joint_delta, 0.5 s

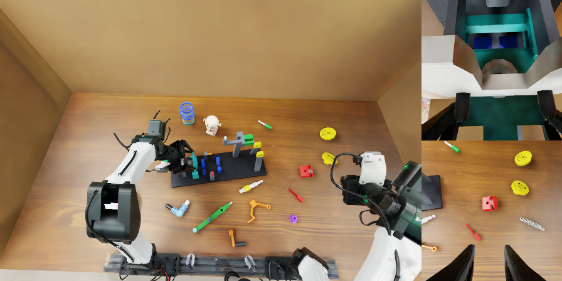R joints -35 60 80 -75 -17 -29, 220 -341 307, 61 -6 -79, -3 -100 5, 28. L joints 0 103 71 -46 42 -103, 356 123 119, 13 -68 -72, 99 16 3, 70. Camera 12 40 895, 49 1 -87, 3 -100 0

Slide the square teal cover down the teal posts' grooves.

R500500500500500500501 L494516473543494503488
